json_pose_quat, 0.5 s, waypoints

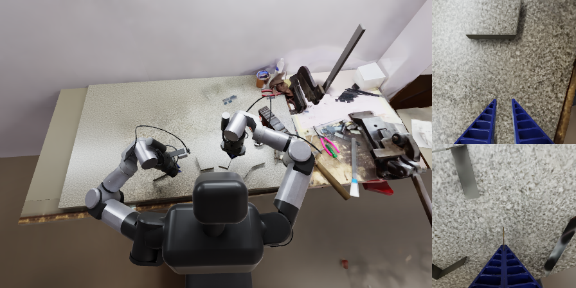R 383 -103 67, 0 1 -100, -38 -93 -1, 2. L 323 164 74, 11 -39 -91, -94 -34 4, 22. Camera -91 -14 1120, 47 -1 -88, -3 -100 -1
{"right": {"position": [0.383, -0.103, 0.067], "rotation": [0.004, -0.981, 0.192, -0.002], "gripper": 0.002}, "left": {"position": [0.323, 0.164, 0.074], "rotation": [0.133, 0.803, -0.559, 0.160], "gripper": 0.022}}

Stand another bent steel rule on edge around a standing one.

{"right": {"position": [0.373, -0.034, 0.058], "rotation": [0.005, -0.853, 0.523, -0.006], "gripper": 0.000}, "left": {"position": [0.315, 0.255, 0.062], "rotation": [-0.004, 0.850, -0.526, 0.002]}}
